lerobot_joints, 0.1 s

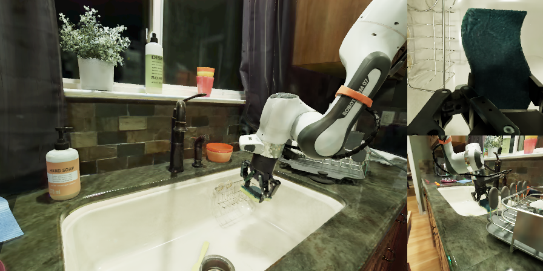R joints -16 24 23 -132 -51 163 -44, 549 101 -36, 24 -6 -97, -97 -9 -23, 63. Camera 129 602 280, 82 -55 -19, -54 -84 7
{"j1.pos": -15.7, "j2.pos": 24.0, "j3.pos": 22.6, "j4.pos": -132.3, "j5.pos": -51.2, "j6.pos": 163.0, "j7.pos": -43.5, "grip.pos": 71}

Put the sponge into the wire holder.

{"j1.pos": -18.7, "j2.pos": 21.5, "j3.pos": 25.2, "j4.pos": -132.3, "j5.pos": -40.1, "j6.pos": 164.3, "j7.pos": -33.7, "grip.pos": 26}
